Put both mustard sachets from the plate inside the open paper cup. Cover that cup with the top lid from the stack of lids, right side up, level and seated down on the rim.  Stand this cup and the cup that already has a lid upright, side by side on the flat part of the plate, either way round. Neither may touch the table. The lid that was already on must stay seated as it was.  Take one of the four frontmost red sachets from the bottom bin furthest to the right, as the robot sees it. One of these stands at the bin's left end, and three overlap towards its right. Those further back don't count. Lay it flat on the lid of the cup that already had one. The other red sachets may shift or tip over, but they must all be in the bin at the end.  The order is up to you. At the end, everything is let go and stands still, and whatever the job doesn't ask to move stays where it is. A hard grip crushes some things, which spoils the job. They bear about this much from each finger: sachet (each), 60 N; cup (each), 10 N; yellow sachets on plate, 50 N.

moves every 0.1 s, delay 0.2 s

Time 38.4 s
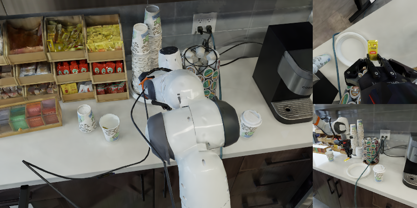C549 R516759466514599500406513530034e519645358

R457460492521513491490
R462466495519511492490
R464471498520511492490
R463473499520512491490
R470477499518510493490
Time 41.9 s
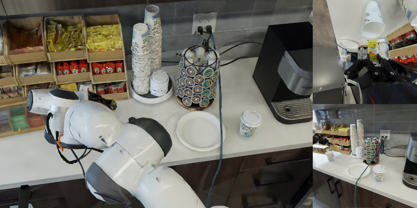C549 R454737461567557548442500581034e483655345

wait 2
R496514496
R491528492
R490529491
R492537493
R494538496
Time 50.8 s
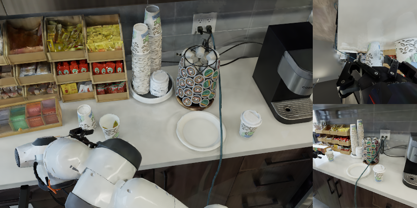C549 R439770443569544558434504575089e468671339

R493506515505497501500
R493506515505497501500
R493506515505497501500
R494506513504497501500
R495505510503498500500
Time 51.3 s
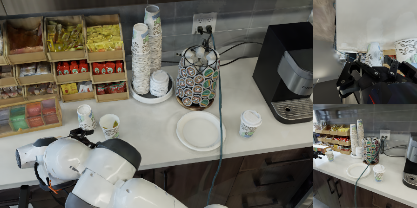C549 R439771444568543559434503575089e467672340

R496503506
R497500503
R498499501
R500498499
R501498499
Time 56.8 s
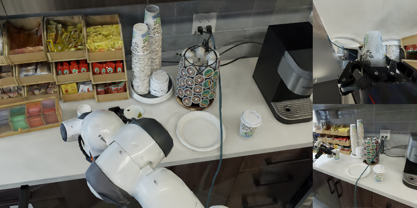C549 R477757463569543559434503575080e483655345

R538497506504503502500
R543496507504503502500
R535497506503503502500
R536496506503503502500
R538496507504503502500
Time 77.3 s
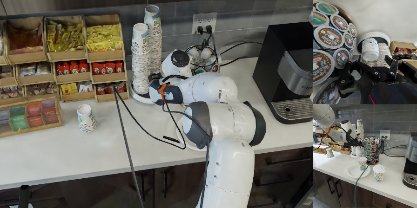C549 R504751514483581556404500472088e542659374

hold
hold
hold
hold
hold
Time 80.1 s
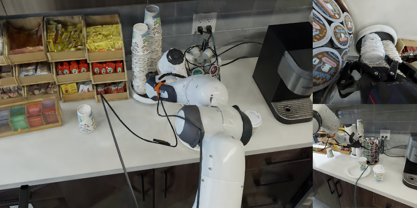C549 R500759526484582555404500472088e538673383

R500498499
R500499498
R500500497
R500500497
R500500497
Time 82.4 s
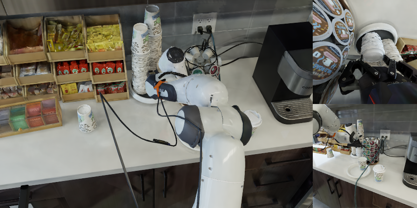C549 R500758527484582555404500472077e538673383

R500503499
R500503499
R500491499
R500480499
R500468500
R500457500
R500463500
R500473500
R499484500
R499491501
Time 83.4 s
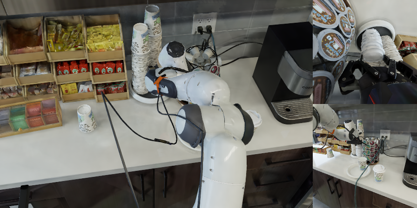C549 R500750526484582556404500472077e538670381

R500493501
R500493502
R500493502
R500495502
R500497502
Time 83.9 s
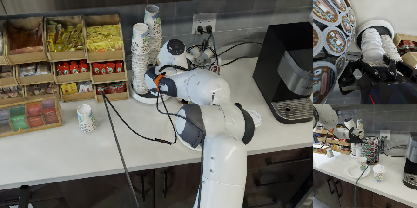C549 R500748526484582555404500472077e538668381

R500499502
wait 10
R499501501
R499501501
hold
hold
hold
hold
hold
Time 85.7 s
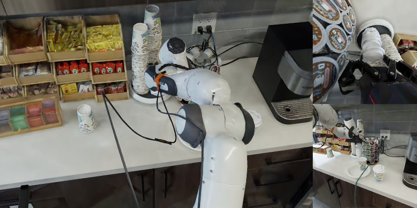C549 R500747526484582555404500472077e538667380

hold
R501498486500504501490
R503497471500509501490
R505495456500514502490
R506493455501513501490
R511490447501515501490
R516489442501517501490
R521490436501519501490
R520491444501515501490
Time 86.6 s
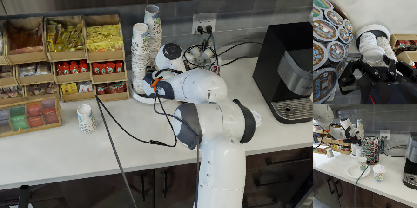C549 R499747520487582556402497481077e536661376

R525491443501517501490
R530492443502520502490
R530493448502520502490
R532494450502522503490
R533494453502525505490
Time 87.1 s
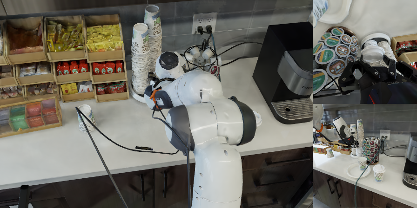C549 R506746504498582558400496502077e530649365

R539495456503528505490
R542496459503529506490
R545498461503529506490
R548500462502530506490
R549501463501530506490
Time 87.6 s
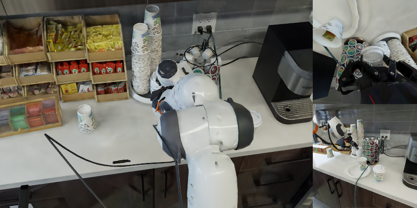C549 R518745495513581558405493532077e526643357

R549501463501530506490
R548501464501530506490
R549501464501531505490
R548501465502530505490
R542502466502527504490
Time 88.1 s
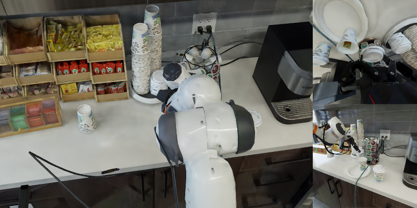C549 R533746489526581553420487559077e525641354

R534503468502522504490
R525505469501518503490
R519505470501515503490
R516505472501512502490
R513504474501510502490
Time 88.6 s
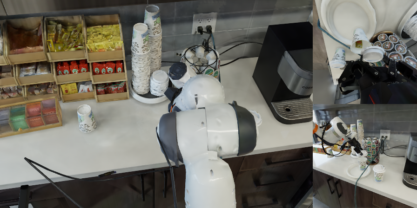C549 R548748483537582543443483580077e526640353

R512503475501509502490
R511502475501509502490
R511502476501508502490
R510502476501508502490
R509502477501507501490
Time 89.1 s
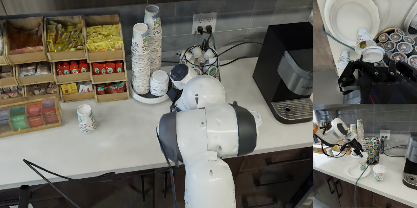C549 R552750480540582540451482585077e526640352

R507500478501505501490
R505499480500504501490
R504499481500503501490
R503498482500503501490
R503498482501503501490
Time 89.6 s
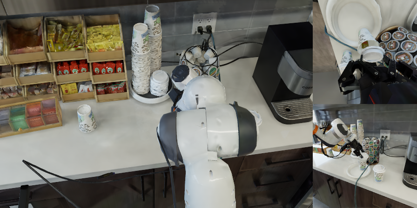C549 R554751478541583539454482587077e526640352

R503499482501503501490
R503499484
R502499488
R500499493
R500500498
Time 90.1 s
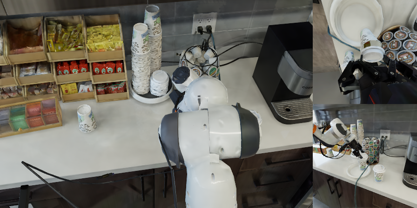C549 R555751475542583538456481588077e527638350

hold
R500501503
R500501504
R500501504
R501501503
R501501503
R501501503
R501501503
R501501503
R501501503
R501501503
R500501504
R500500503
R500500503
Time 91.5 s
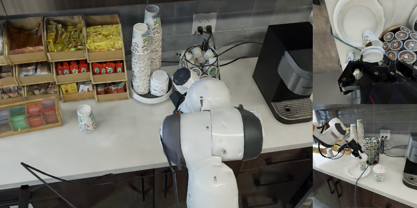C549 R555750473541583538457481588077e527637349

hold
hold
hold
hold
hold
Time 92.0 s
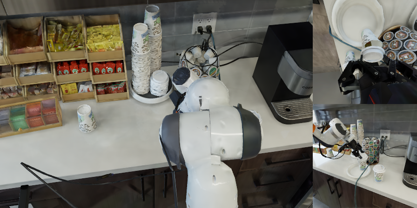C549 R555750474542582538457481588077e527638349

R498507498500500499490
R496513497
R495514497
R493511501
R492506505
R494502506
R495504506499494498490
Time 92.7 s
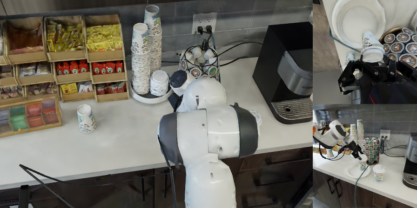C549 R553754473543582537457482589077e526639351

R496507505496490496490
R497508504495488495490
R497507504494485495490
R497506504493484495490
R497505503492483494490
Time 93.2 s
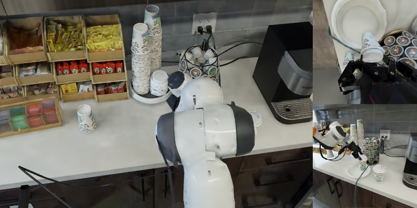C549 R552755474544581538452486586077e525640352

R497504503492482494490
R497505503493484495490
R498506503495487497490
R499505503496491498490
R499504503498493499490
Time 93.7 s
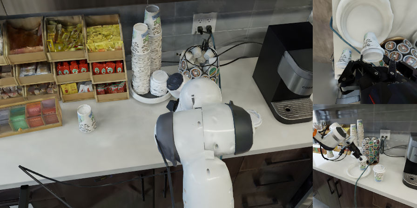C549 R552757475544581538438497578077e524641353

R498502503499495500490
R498502502499495500490
R498502502499496501490
R498502502499496501490
R498502502499497501490
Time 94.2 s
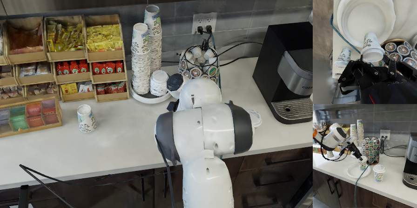C549 R552757475544581538435500576077e524641354

R498502501
R498502500
R498502499
R498502499
R498502499
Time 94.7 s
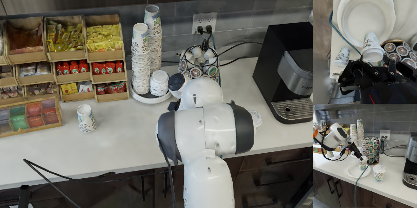C549 R552757476543581539433500574077e525641354

R499501499500500501514
R499499499500500501512
R499478496500500501512
R499456492500501500506
R510454480501502498500
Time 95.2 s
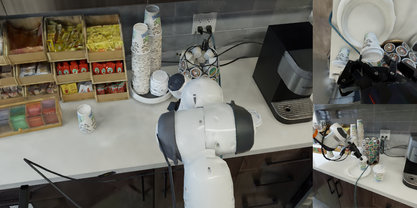C549 R551758476542582539432500573086e526641353

R521459467503503495500
R529472455503504493500
R534485447504505492500
R535491444504506493500
R534493445505506493500
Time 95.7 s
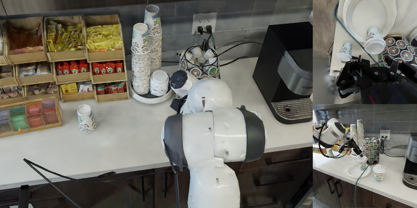C549 R556748472545579542431500573089e529636347

R534494448506506493500
R535495450507507492500
R535496453508507492500
R536504462510507490500
R538511470511507489500
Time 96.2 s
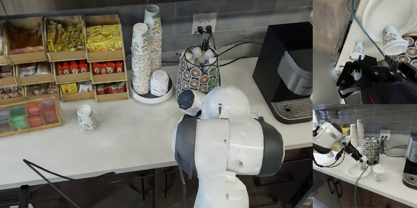C549 R569750457553572544434503575089e534633339

R536513478511507489500
R533520492512507488500
R530525505512507487500
R528528513512507486500
R521521517510505489500
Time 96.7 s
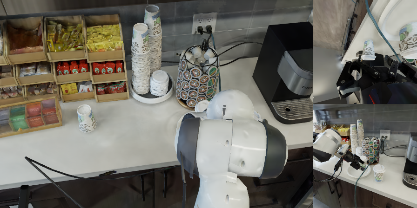C549 R581756448564561547439503579089e534633340

R516517522510503490500
R514511524510502491500
R513507523510502491500
R512505521509502492500
R511503519508501492500
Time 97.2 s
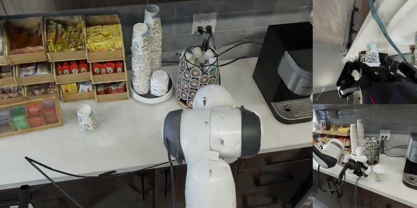C549 R587767450572551547444503583089e528640353

R510500517508500493500
R509498516508500494500e501509512
R509496515508500494500e504507510
R509495514507500495500
R510495513507500495500
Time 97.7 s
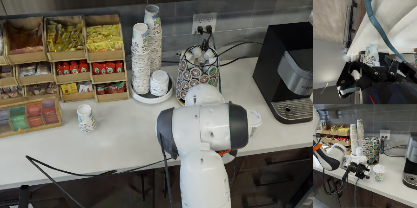C549 R589772453576545547446503584089e525646360

R508492512507500496500
R506491511506500496500
R505489510506499497500
R505488509506499497500
R505487508506499497500
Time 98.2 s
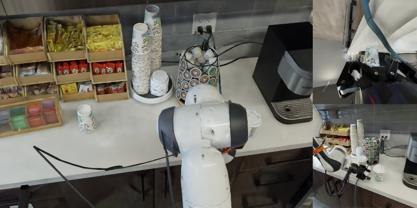C549 R590775455577543547447503585089e526648363

R505487508506499497500
R504489507504500498500
R502492504503500499500
R501495502
R500497500
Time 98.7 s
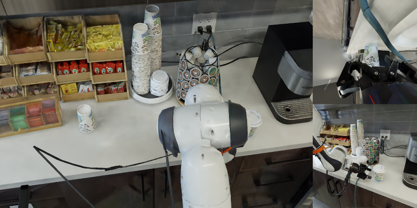C549 R591773456578540549446501584089e526648363

hold
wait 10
R500500498
R500501498
hold
hold
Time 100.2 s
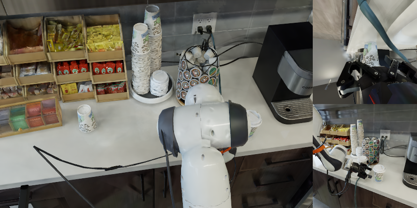C549 R591771457578539550446499584089e526648363

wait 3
R513502508
R525504516
R526504517
R530507521
R529512523e518517519
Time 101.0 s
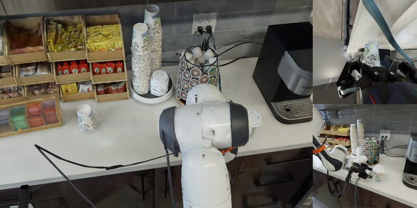C549 R594771458578538549447499585089e527648363

R526514523e520518519
R524516523
R517513519497498501494
R510511516497498501494
R503511514497498501493
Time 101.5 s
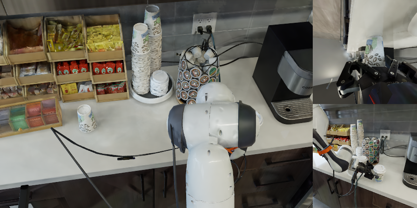C549 R604770462579537549448499585088e532650366

R500511512498498501500e508508508
R499512510498498501500e508508507
R501512509498499501500
R503510507
R503508507
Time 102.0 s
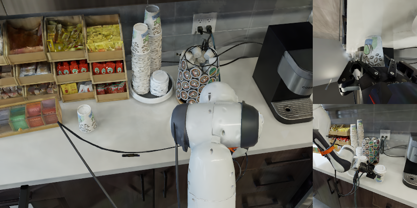C549 R604770464578538549447499585080e534651367

R502508507
R501508505
R500506504
R500504502
R500492501
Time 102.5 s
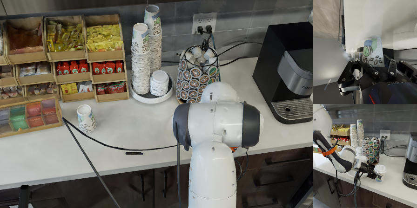C549 R605772466578538549447500585080e535652368

R501481500
R502472500
R502465498
R501459494
R499455491e507471466
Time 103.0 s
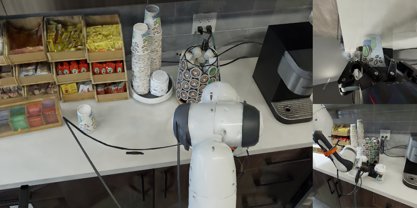C549 R606769468578537550446501584080e535652368

R485462481499502503500e503469463
R471471470499502503500
R467482466499502503500
R461488462
R459491459
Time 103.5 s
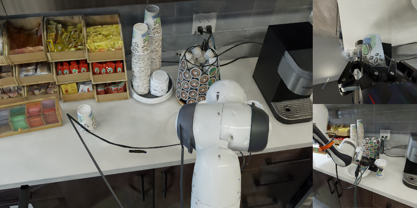C549 R603758469577538551445500583080e536646361

R460491459500503499500
R457491460500503499500
R456490461501503499500
R458490463501504499500
R457490465501504499500
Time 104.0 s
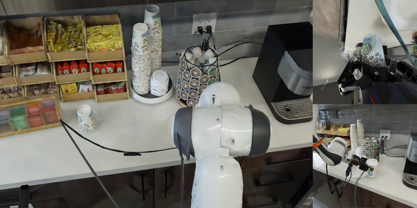C549 R589758461576540551444500583080e534641354

R456490467501504499500
R458490470501503499500
R457491473500503498500
R456491476500503498500
R458492478500503498500
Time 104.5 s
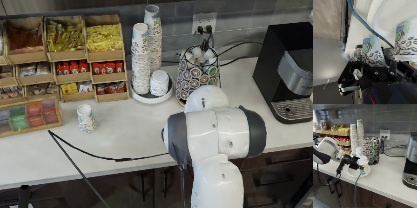C549 R572758455576540551444499583080e529638350

R458493482500503499500
R462493484500503499500
R468494486500503498500
R475493488500503498500
R486493489500503498500
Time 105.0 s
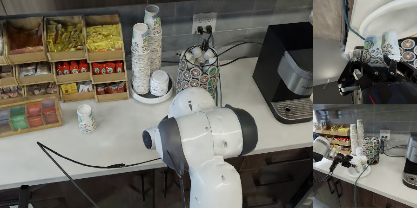C549 R555759452576540552444499583080e525638348

R493495495500504498500
R497497498500504498500
R498499501500504497500
R498501502500504497500
R498502501500504497500
